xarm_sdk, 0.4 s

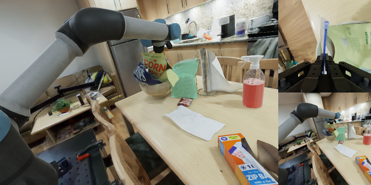R 795 488 231, 8 47 -88, -36 -81 -46, 3. Camera 229 -387 457, 35 86 -38, 86 -46 -24
arm.set_servo_cartesian([795.0, 488.3, 231.2, -152.3, 5.8, -20.8])
arm.set_gripper_position(35)

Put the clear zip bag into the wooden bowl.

arm.set_servo_cartesian([795.1, 488.3, 231.2, -152.4, 5.9, -20.8])
arm.set_gripper_position(448)
